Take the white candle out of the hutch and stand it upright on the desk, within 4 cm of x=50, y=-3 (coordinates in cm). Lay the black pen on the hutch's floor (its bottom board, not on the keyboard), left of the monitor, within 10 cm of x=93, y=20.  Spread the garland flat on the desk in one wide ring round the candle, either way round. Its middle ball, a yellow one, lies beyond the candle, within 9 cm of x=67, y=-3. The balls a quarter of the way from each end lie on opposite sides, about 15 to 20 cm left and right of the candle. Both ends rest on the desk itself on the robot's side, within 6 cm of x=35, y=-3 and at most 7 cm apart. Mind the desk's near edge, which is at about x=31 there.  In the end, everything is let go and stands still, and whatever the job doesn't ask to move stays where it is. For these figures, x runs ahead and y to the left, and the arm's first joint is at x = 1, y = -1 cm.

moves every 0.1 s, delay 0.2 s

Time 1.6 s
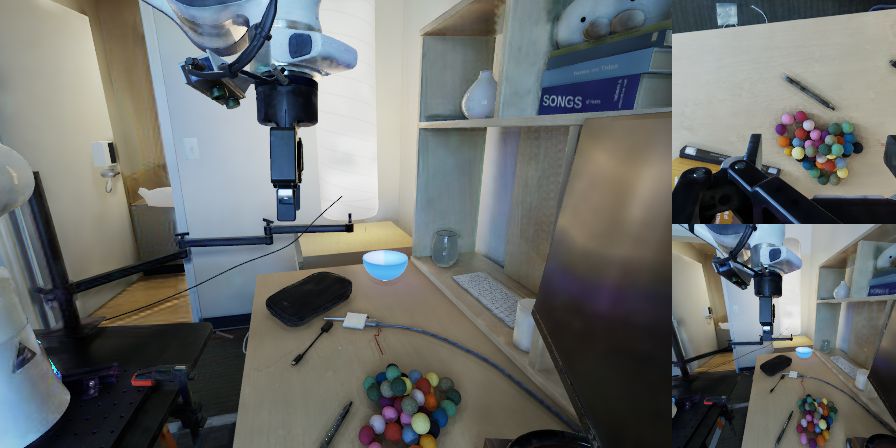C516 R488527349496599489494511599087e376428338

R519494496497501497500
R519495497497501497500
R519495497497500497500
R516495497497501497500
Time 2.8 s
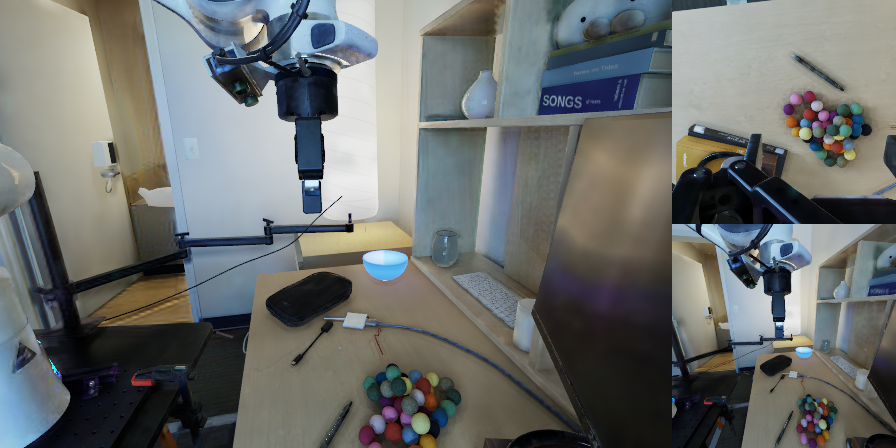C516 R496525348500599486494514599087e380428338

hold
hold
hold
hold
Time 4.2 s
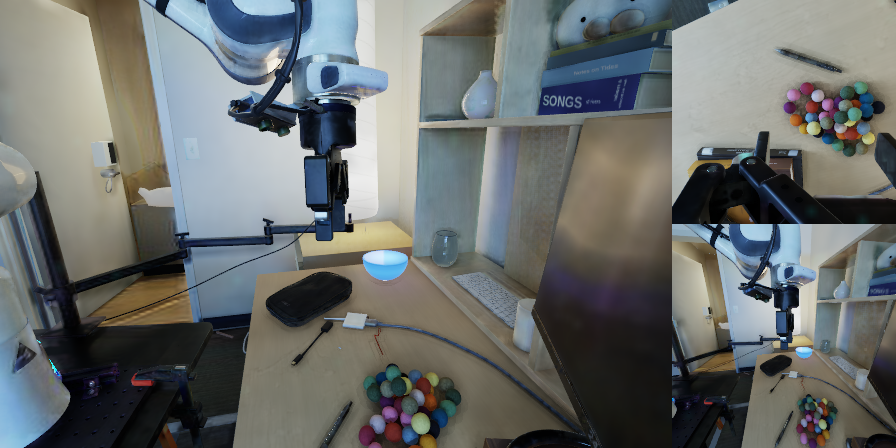C516 R502536354499599486524513596077e391428340

R520535519503528499500
R520535519503528499493
R520535519503527499500
R519535519502527499493
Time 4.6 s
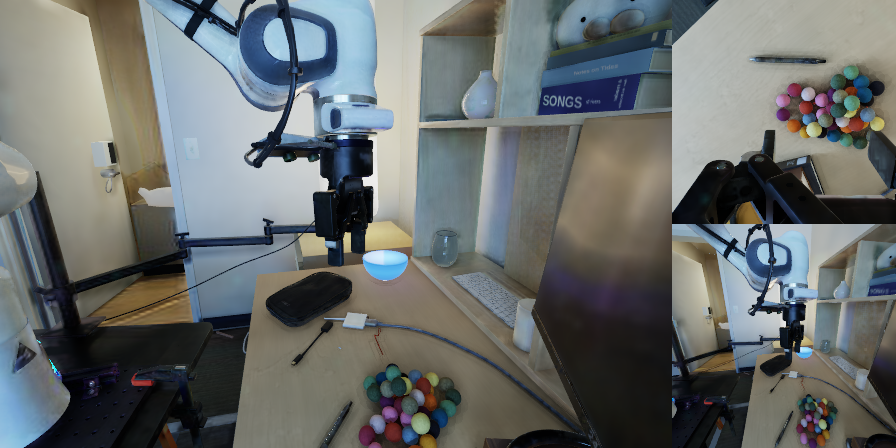C516 R507546359498599489551510586069e402430341

R519535519502527499500
R520535519502528499493
R520536520502528499500
R520536520502527499493
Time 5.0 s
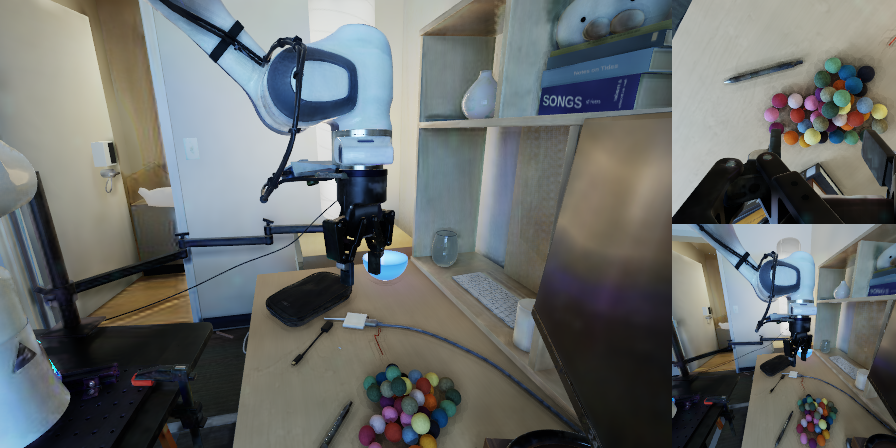C516 R512556364497600493573507568061e413433342

R520536520501527499500
R520536519501527499493
R520536518501527499500
R520536517501527498493
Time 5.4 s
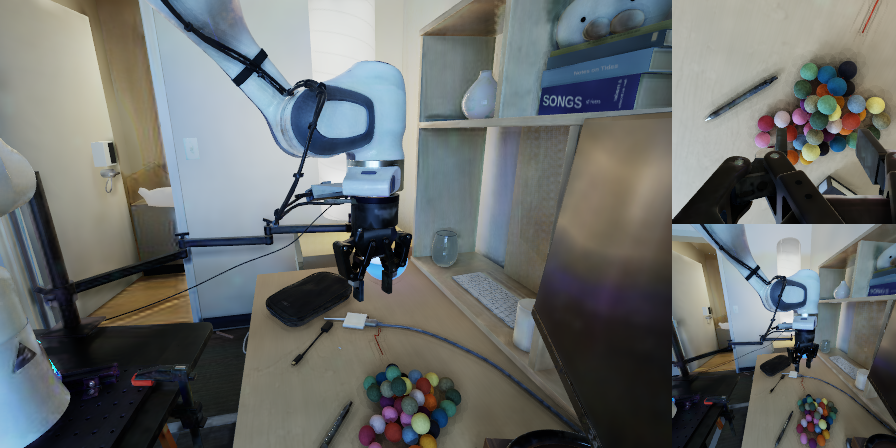C516 R517567370497600496589504545053e423438343

R520536517501528498500
R520537517501528498493
R520538518501528499500
R518538515501523499494
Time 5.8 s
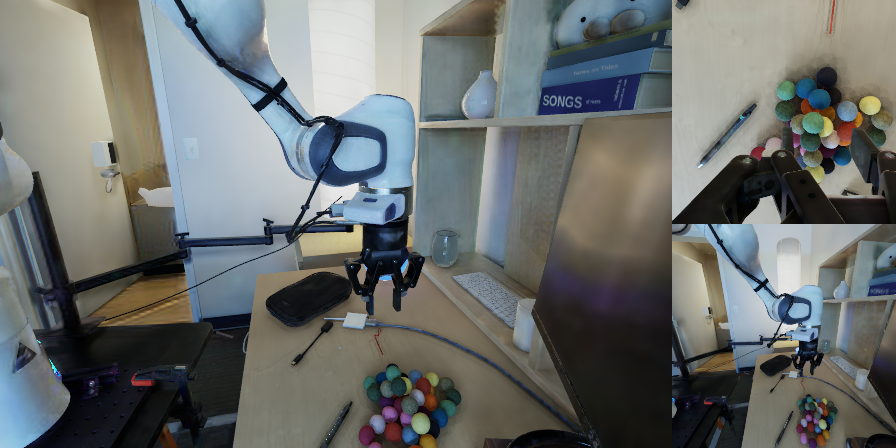C516 R523577375499600499598502518046e432444345

R515536513501518499500
R511531510501514500500
R508524507501511500500
R506519505501507500500
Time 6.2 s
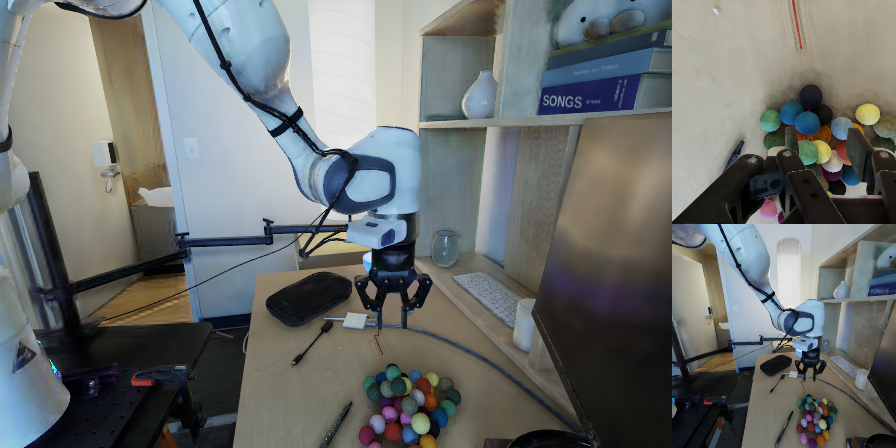C516 R527588379500600500600500496040e439450348

R504515504501505500500
R502512503500504500500
R501511503
R501510503
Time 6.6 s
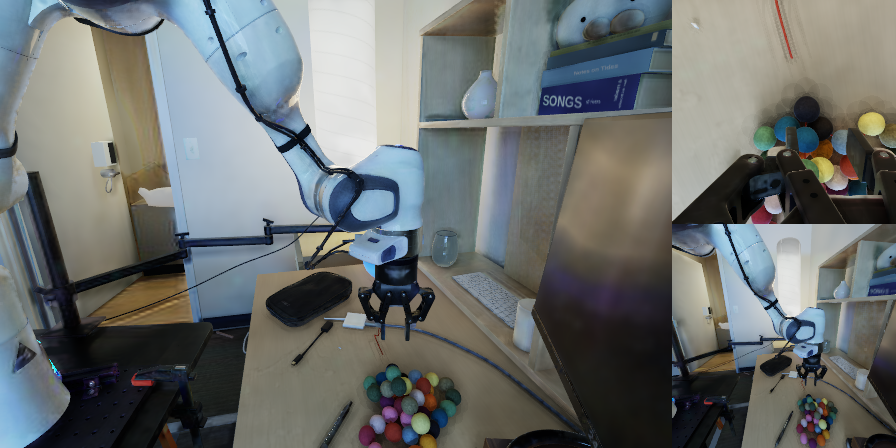C516 R528594380500600500599500490040e443454350

R501510502
R501510502
R501507501
R501505501
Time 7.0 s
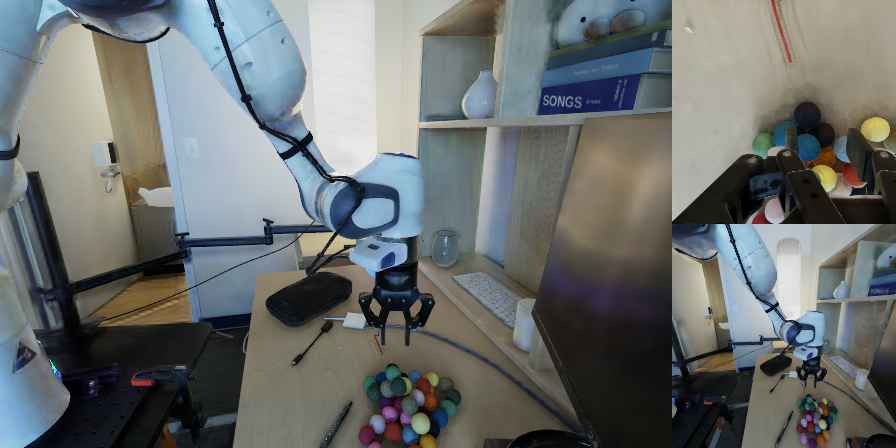C516 R529597381500600500599500489040e445456351

R501502501
hold
hold
hold
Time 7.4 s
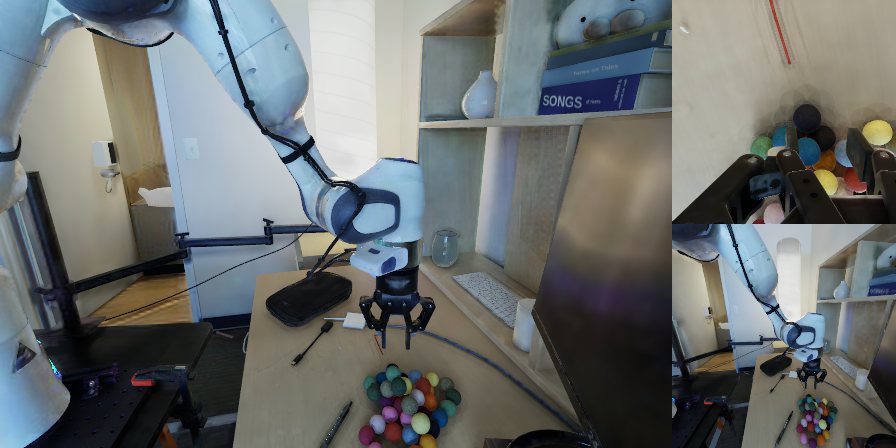C516 R529599381500600500599500489040e446457351

R499500502
R499500502
hold
hold
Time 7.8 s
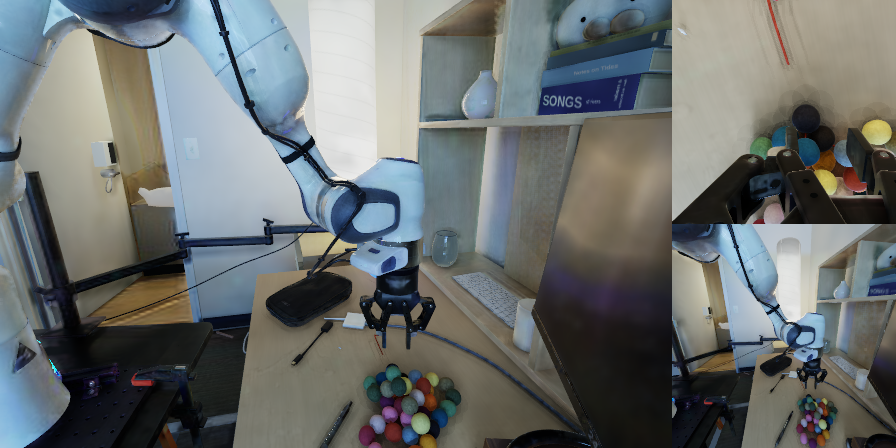C516 R529599381500600500599500488040e445457352

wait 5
R498510498501498500500
R496520496501496500500
R496520495501496500500
R495524495500496500500
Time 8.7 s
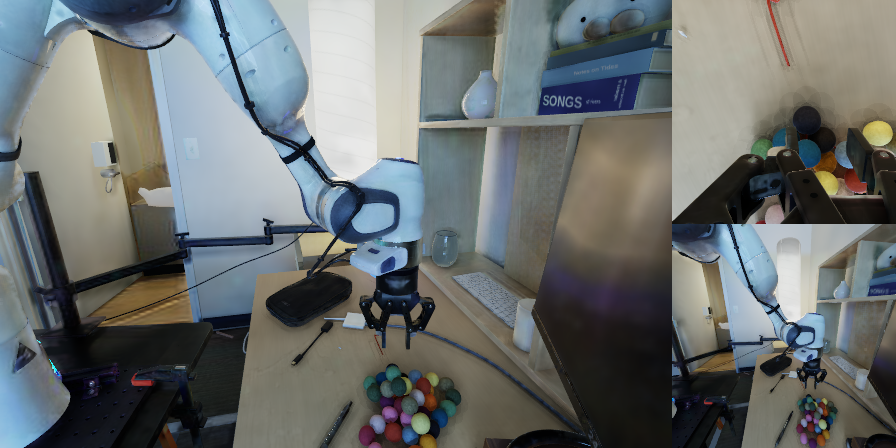C516 R529600381500600500599500488040e446458352

R496523495500497500500
R497517497
R498515498
R500513498
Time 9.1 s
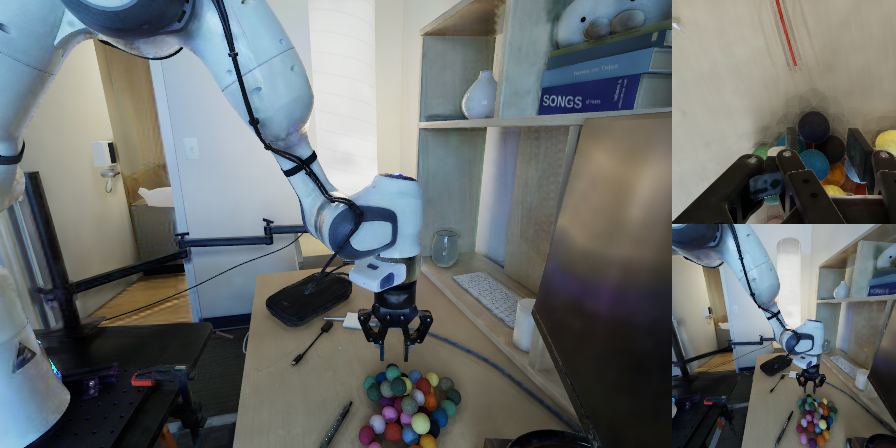C516 R528606380500600500599500490040e448461353

R501512499
R501510499
R502510499
R502510499
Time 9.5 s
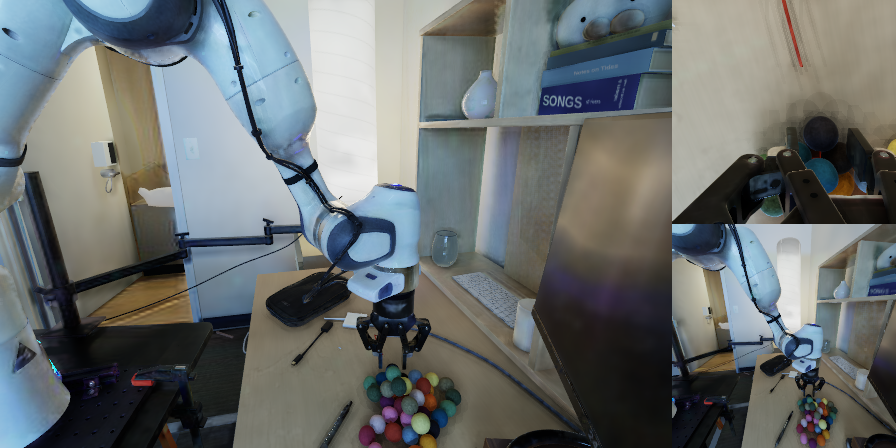C516 R527610380500600501599500490040e450463353

R502510499
R502511499
R502509500
R502507500
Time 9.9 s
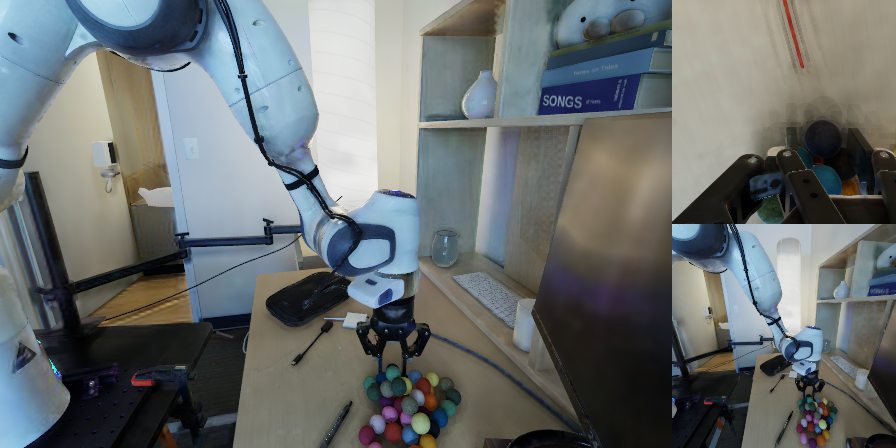C516 R527612380500600501599500490040e451464353

R502504500
R502502500
hold
hold
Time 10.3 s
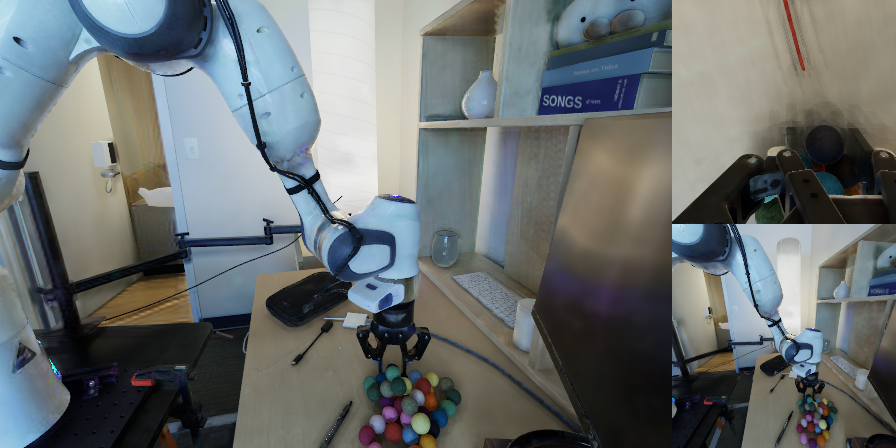C516 R527614380500600501599500490040e451466353

hold
hold
hold
hold
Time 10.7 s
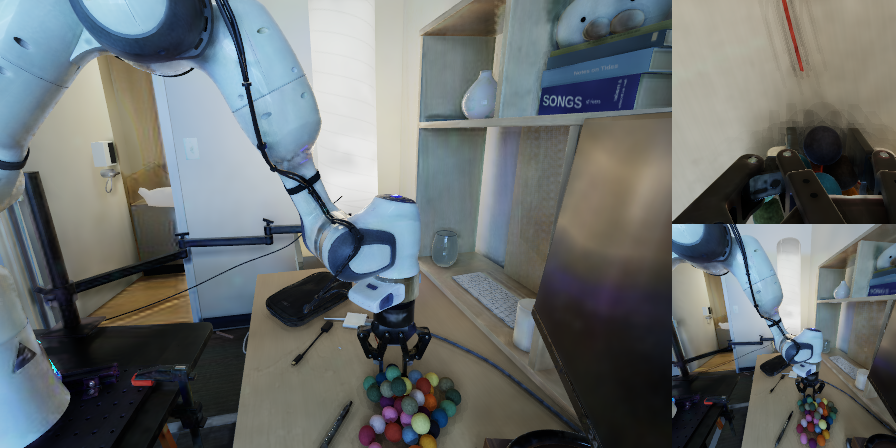C516 R528614380500600501600500491040e452466354

hold
hold
hold
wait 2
R500500500500500500460
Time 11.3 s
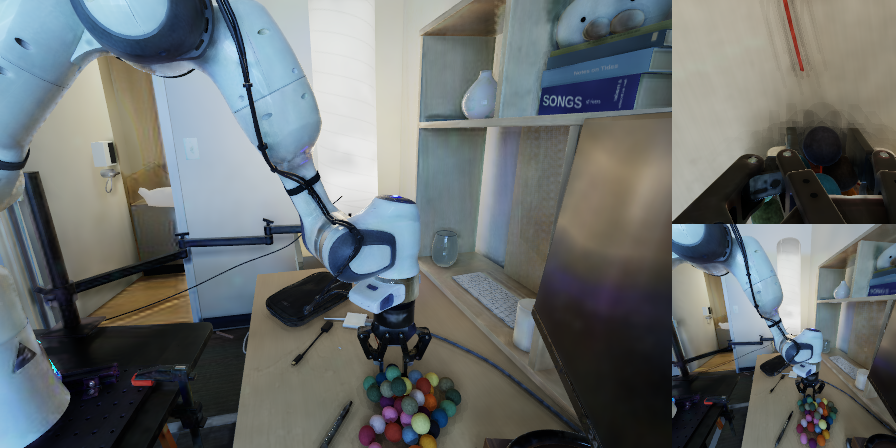C516 R528615380500600500600500492040e452466354

R500500500500500500460
R500500500500500500462
R500500500500500500472
R500500500500500500479
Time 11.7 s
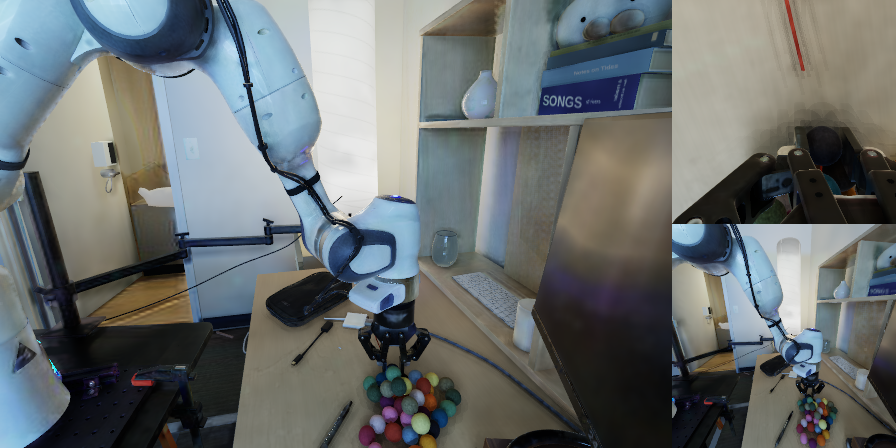C516 R528615380500600500600500492025e452466354

R499500500500501500479
R499500500500501500479
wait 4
R499490499500496500490
R499481498500491500490
R499466496500483500490
R497452494501476501490
R493445491501473502490
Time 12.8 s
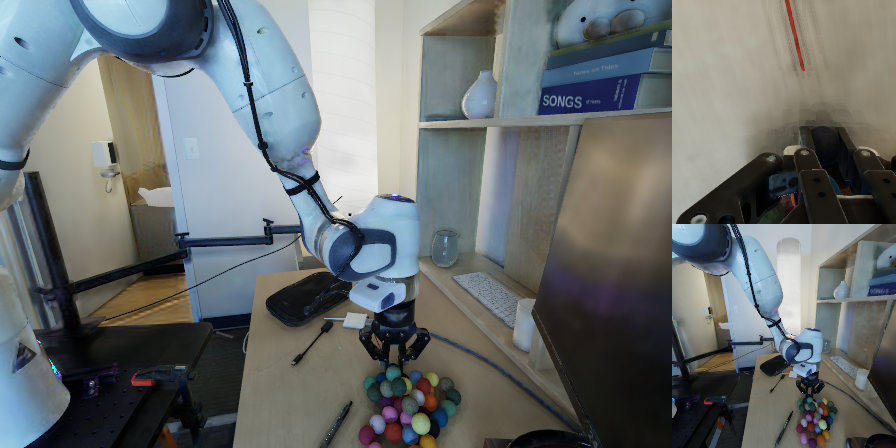C516 R528614380501600500600499496021e451465353

R488443488500471503490
R484448484499470503490
R481455483499469503490
R479462482499469503490
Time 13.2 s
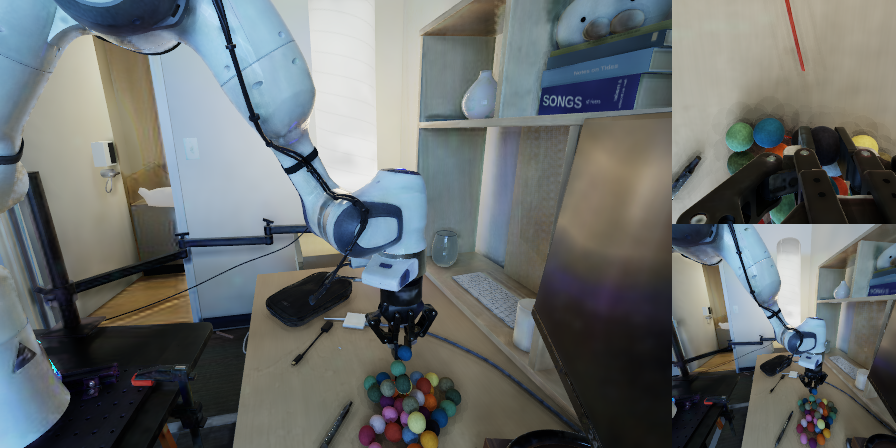C516 R532601379503600501598497520021e447459349

R479467481499469503490
R480471479499470503490
R480473478499470503490
R481475478499469503490
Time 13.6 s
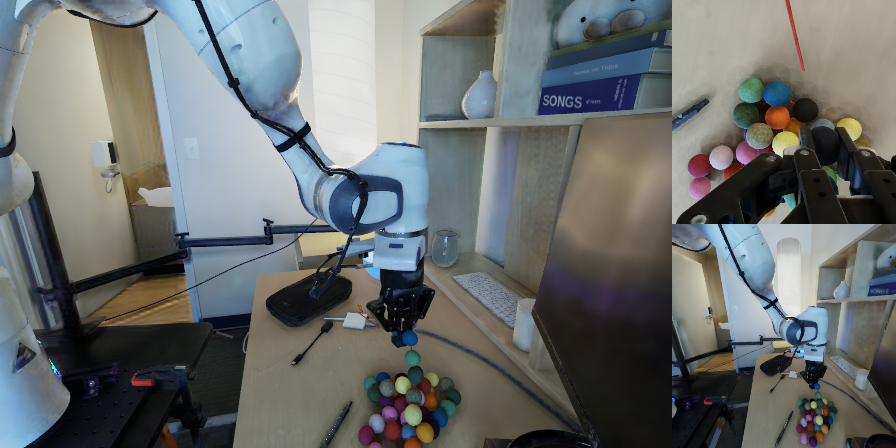C516 R531592374503600501588497547021e443453344

R481475478499469503490
R481476478498469503490
R481476478498469503490
R481474478498469502490
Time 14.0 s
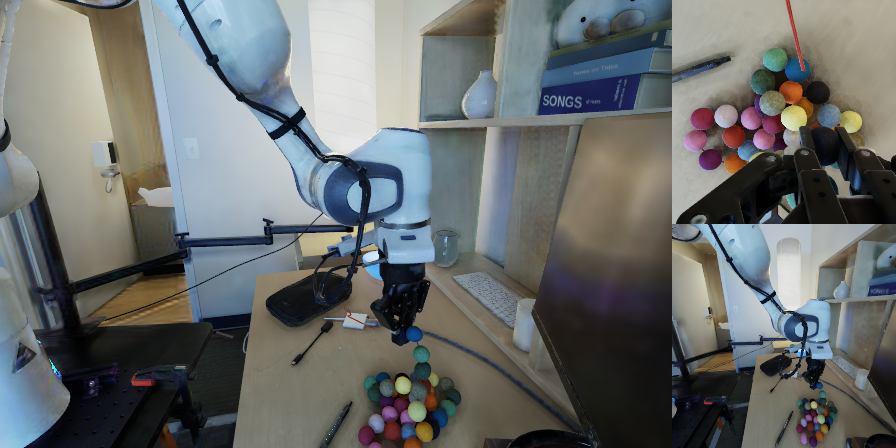C516 R530587369502600502572497569021e439449340

R481472478499469502490
R481467478498469502490
R481463478498469501490
R482451482498472500490
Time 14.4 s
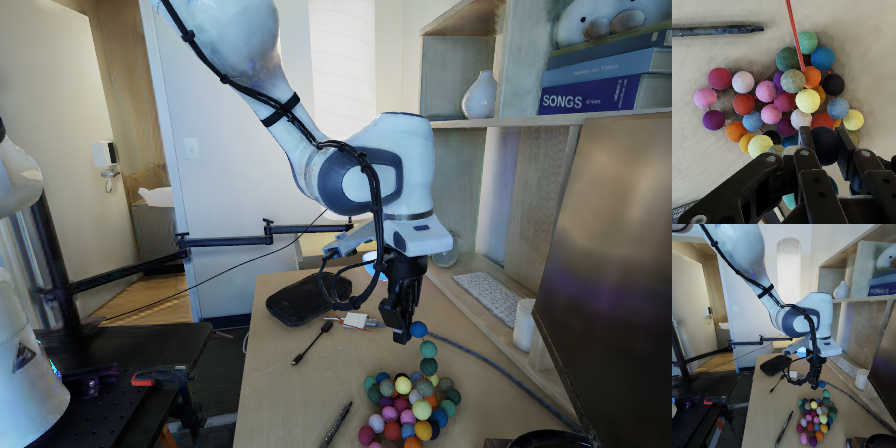C516 R529581363502600502549498587021e436446337

R482441486499475499490
R482433492499480498490
R481428496500484498490
R480427499500487497490
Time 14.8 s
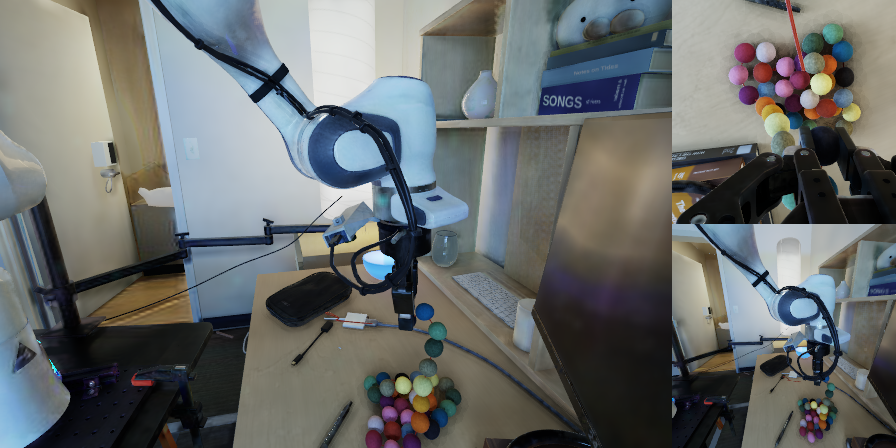C516 R529570358505600501526498597021e428441335

R480427500500488497490
R480429499500489497490
R481430499500490497490
R484432498501494497490
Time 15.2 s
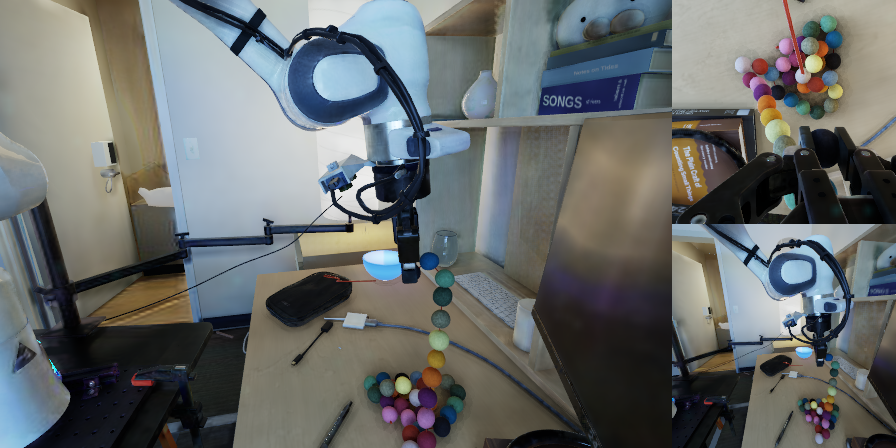C516 R529549358510599501514498599021e416434337

R488433498502498497490
R496433496504506497490
R503434495505512497490
R509440493507518498490
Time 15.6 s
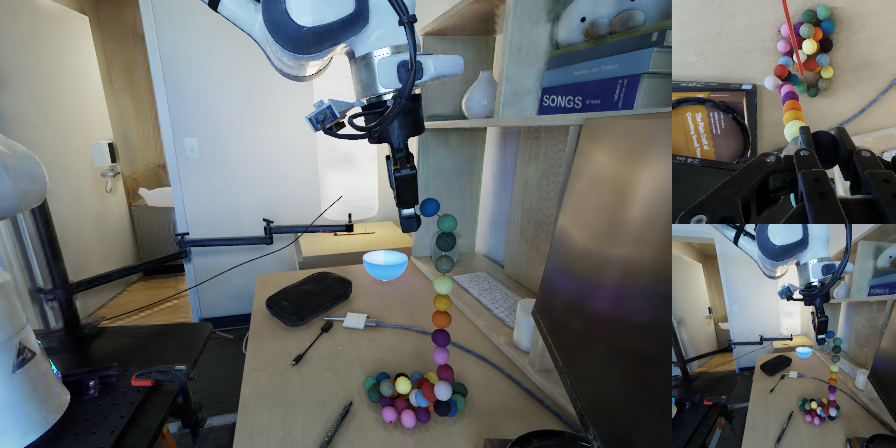C516 R529529357516599501511497599021e404430340

R511448494508523499490
R513456495509525500490
R513462496509526500490
R514465497509526500490
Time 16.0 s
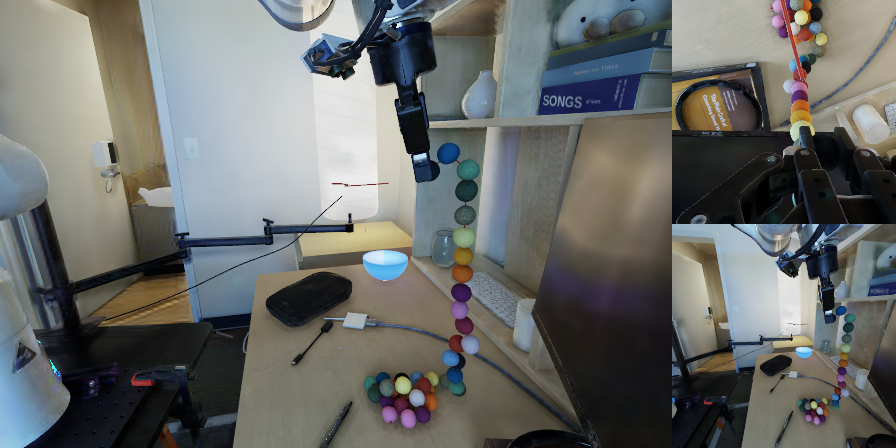C516 R533512354522597502529492595021e400429340

R515468498510526500490
R517469498510526501490
R518469497509526501490
R519469496509526501490
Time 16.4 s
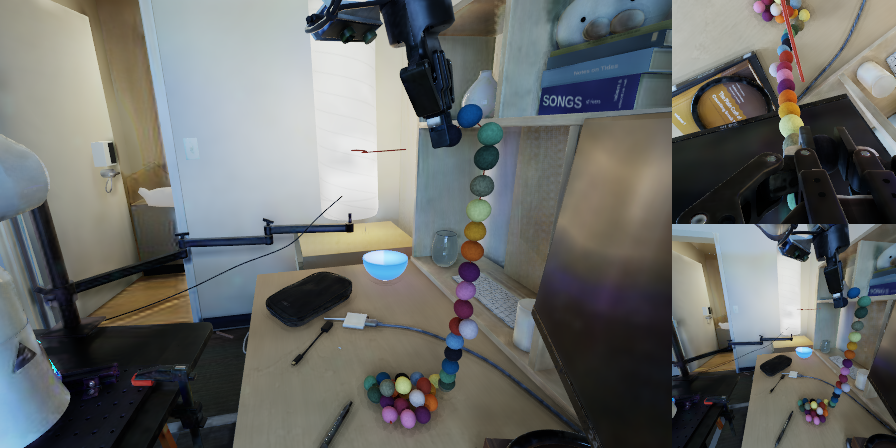C516 R538502352527596502553483583021e401430340

R519469495508526501490
R519469494507525501490
R519469493507525501490
R516474494506521501490
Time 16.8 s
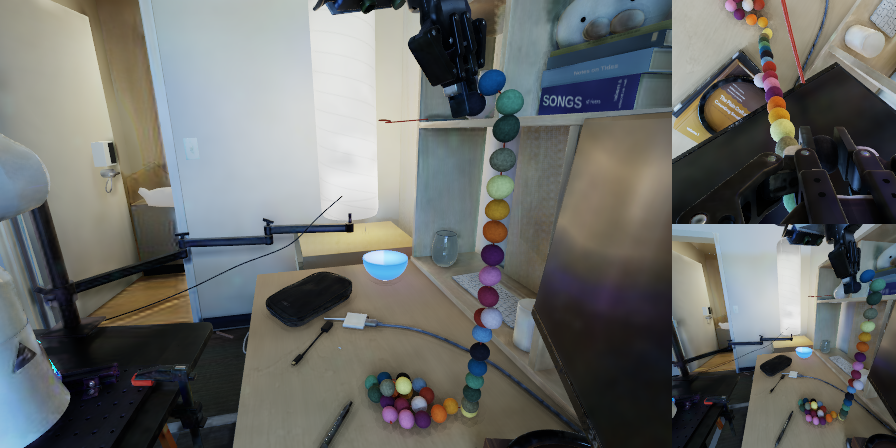C516 R544493350530595503573475564021e404430339

R513479495505517501490
R508487498503511502490
R503493500502506503490
R500497501501502503490
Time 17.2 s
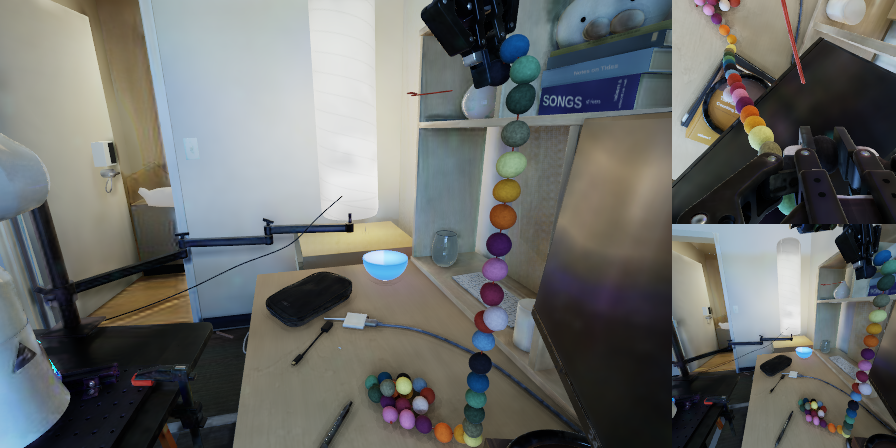C516 R549485348533595502584470546020e407431338

R498498502
R497498502
R496498502
R497498503
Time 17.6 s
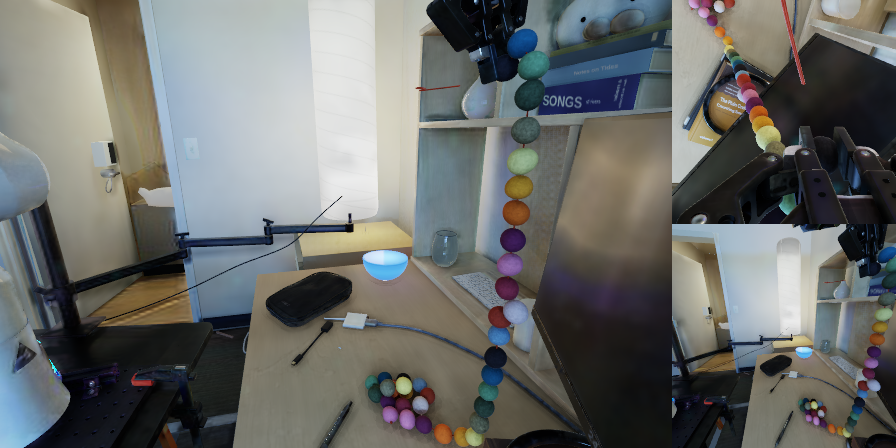C516 R550485347532595503585470542020e409432337

R498498503
R499500503
R500500502
hold
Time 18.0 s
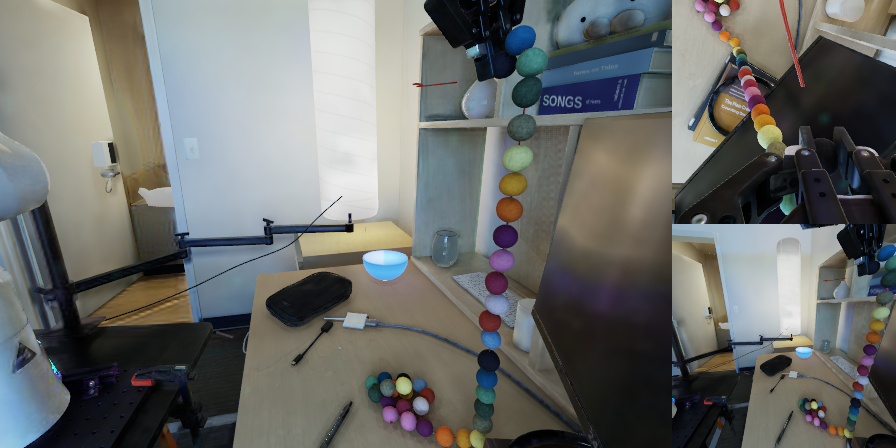C516 R549484348530595503586471542020e409432337

hold
hold
hold
hold
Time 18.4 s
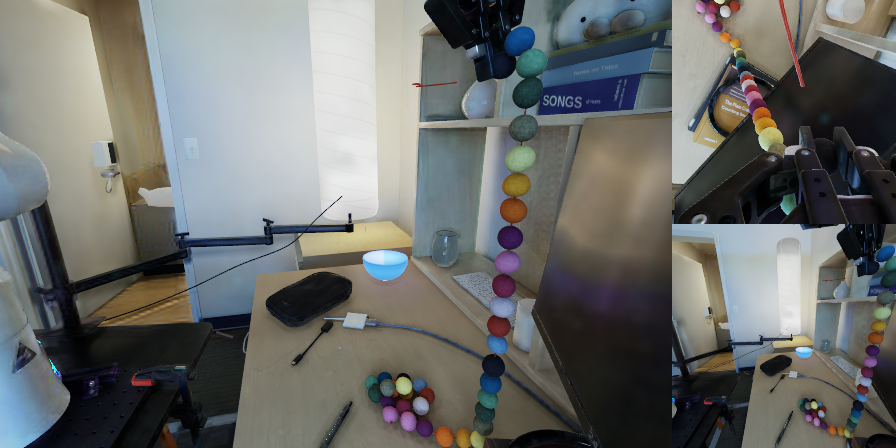C516 R549484348530595503586472542020e410432337

hold
hold
hold
hold
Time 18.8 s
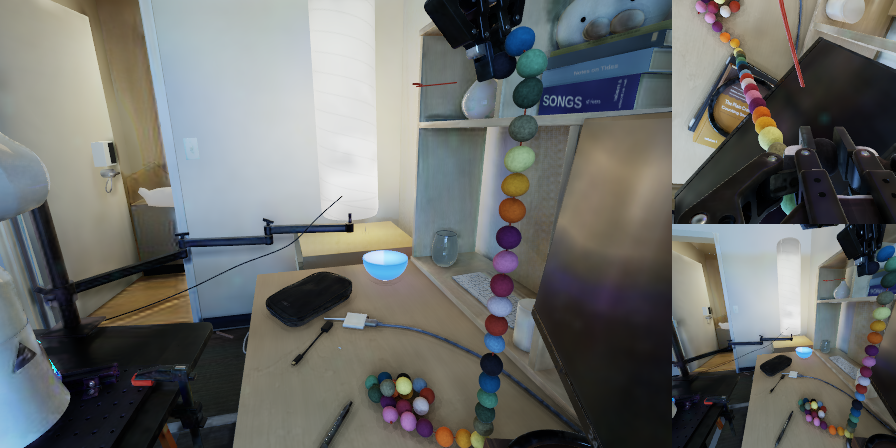C516 R549484348530595503586472542020e410432337

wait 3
R496500499
R492500498
R487497496
R482495494
R477492490
R473491486499500500490
R470495481
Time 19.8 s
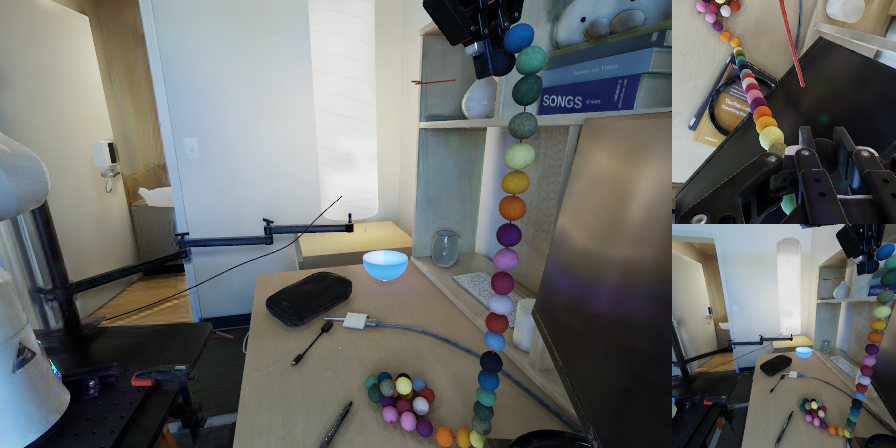C516 R549483348530595502586472542020e409432337

R468500478
R467509473500498501490
R467516470500498501490
R472523466
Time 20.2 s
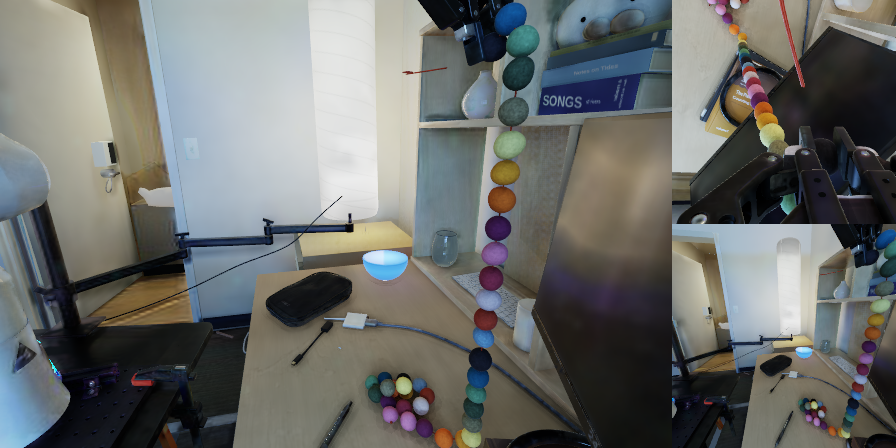C516 R544480343530595499587473541020e404430338

R477528463500498499490
R484522472500498498490
R488525472
R491527472501498499490
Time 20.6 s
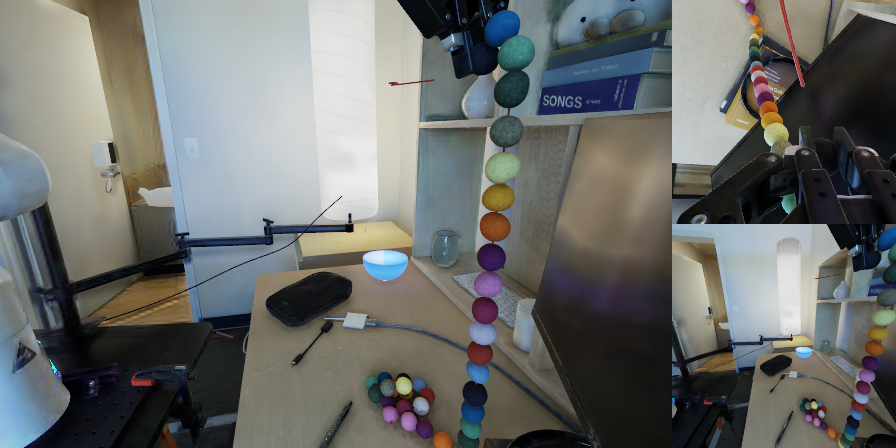C516 R538486332527596497588476541020e399429338

R493527472
R495530469501498500490
R497533467501499501490
R499535467
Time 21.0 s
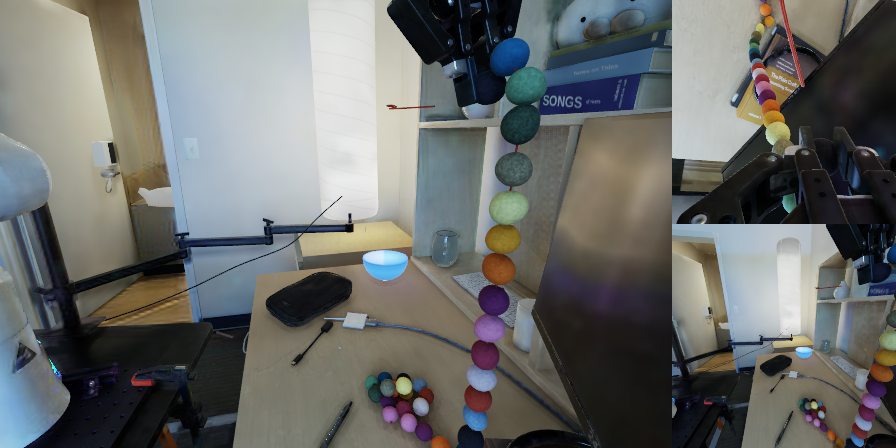C516 R536493324526597496589478541020e399429337

R501537465501499501490
R501538464501499502490
R501537464500499502490
R498538464500499502490
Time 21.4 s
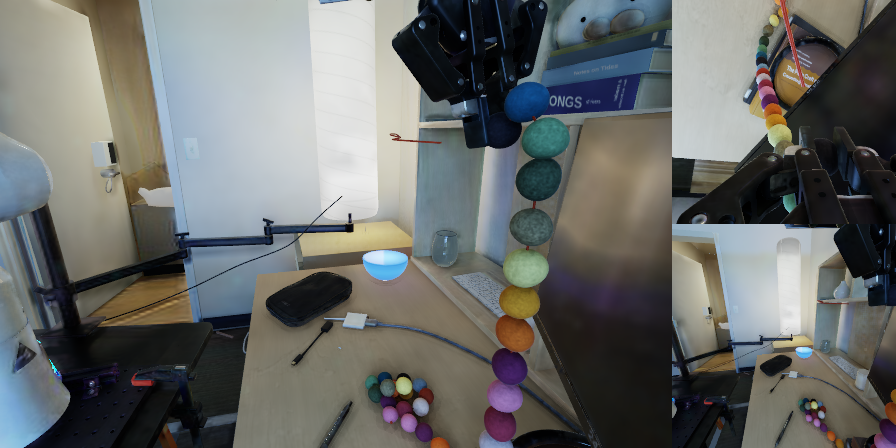C516 R535502314522597496590481539020e401430335

R495539464500499502490
R493537467500499502490
R487537470500499502490
R482537473500499502490
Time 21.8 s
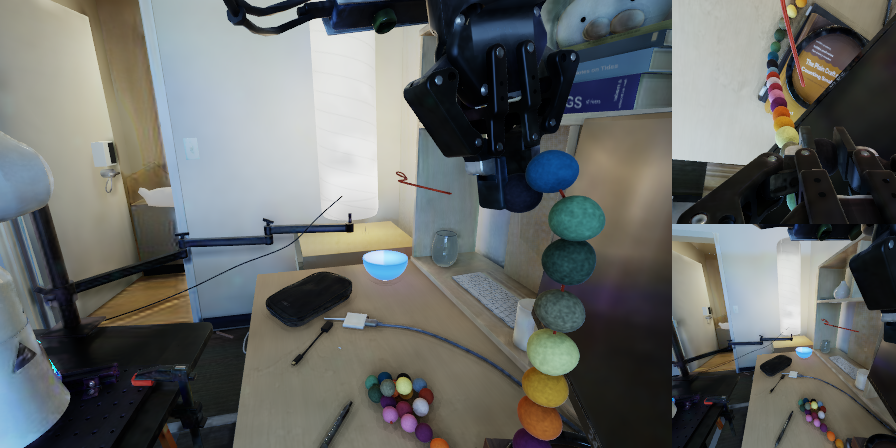C516 R534513305517598496592485537020e406431332

R480535477
R473535482500498501490
R468535485500499501490
R464535488500499502490
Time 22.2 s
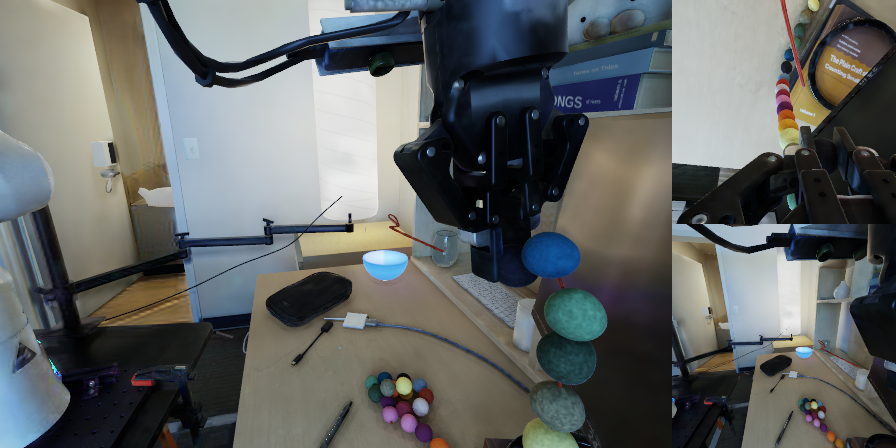C516 R530523298513599497593489535020e408432330

R459533492500499501490
R455531495500499501490
R452529497500499500490
R460521498
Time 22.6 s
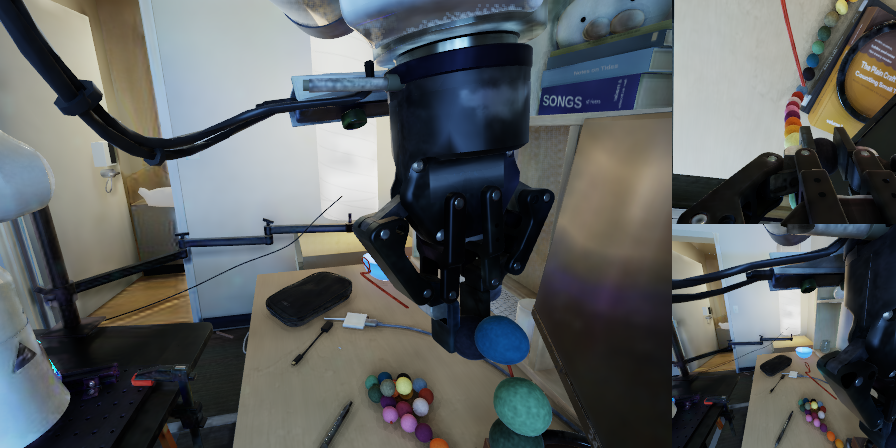C516 R522534295508600498594494533020e407431330

R459521501500499499490
R458522504501499500490
R454525505
R461521504501499499490
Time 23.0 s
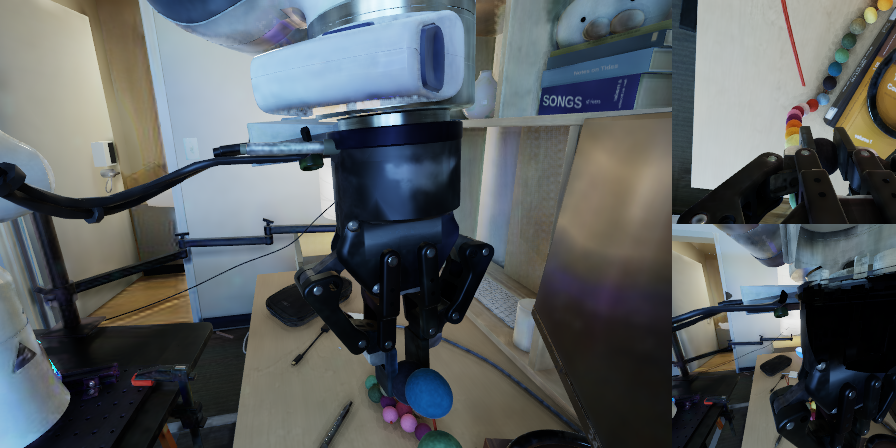C516 R512542295504600498595497532020e404430331

R460523505501500499490
R459525506502500499490
R457528508502500500490
R466521506
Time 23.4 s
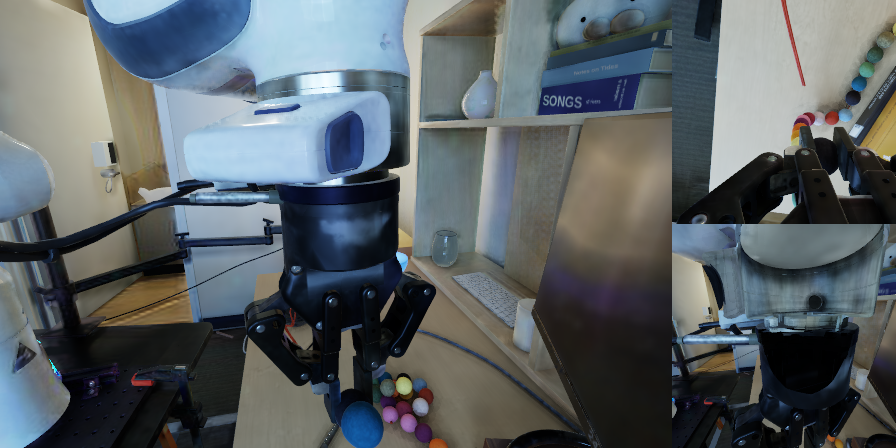C516 R503549297501600499595500532020e401430332

R466522505
R465525504501501497490
R463527504501501498490
R460531505501502497490
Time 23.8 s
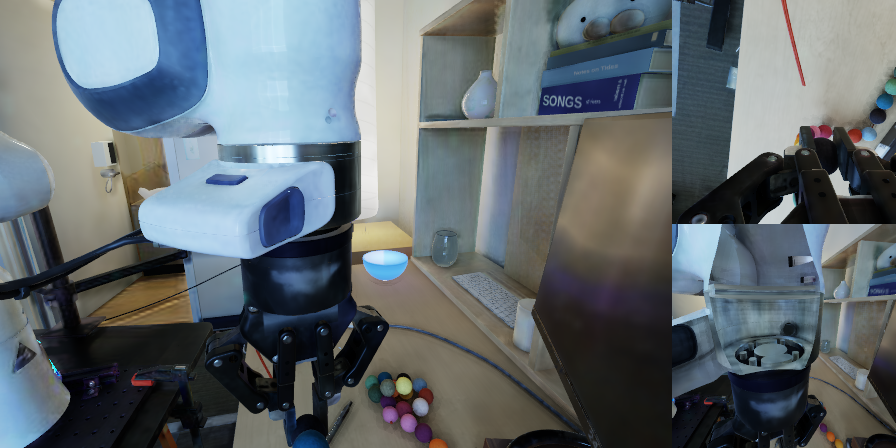C516 R494557299498600500595502531020e399429332

R460532505501502497490
R461530505501502496490
R462531508501502496490
R463532512500502496490
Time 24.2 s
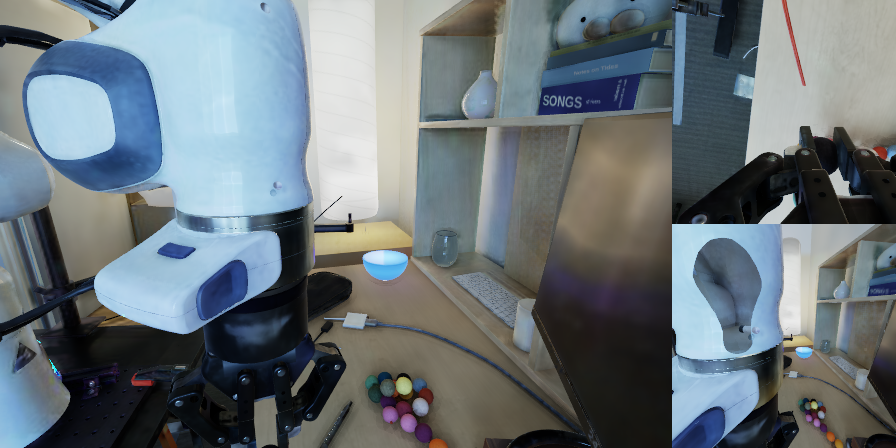C516 R485566300497600500595503530020e399429332

R465530513500502496490
R468531519500503497490
R472533524500503497490
R476533527500504497490
